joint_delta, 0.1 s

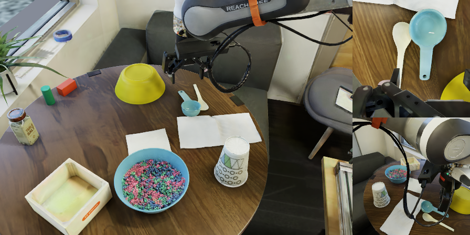R joints -13 17 -3 -96 1 115 40, 626 -177 94, 1 0 -100, 84 54 1, 87. Camera 438 521 651, 22 -67 -71, -95 -31 0

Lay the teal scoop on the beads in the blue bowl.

R502504496504498494523501
